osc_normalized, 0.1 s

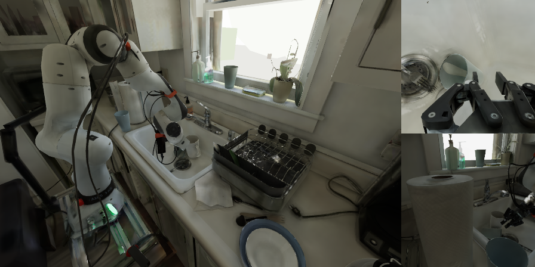R 479 143 -46, 39 59 -71, 38 60 71, 32. Camera 6 -600 576, 58 61 -54, 72 -69 -1

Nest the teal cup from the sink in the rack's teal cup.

[0.015, 0.022, -0.061, 0.000, 0.000, 0.000, 0.23]
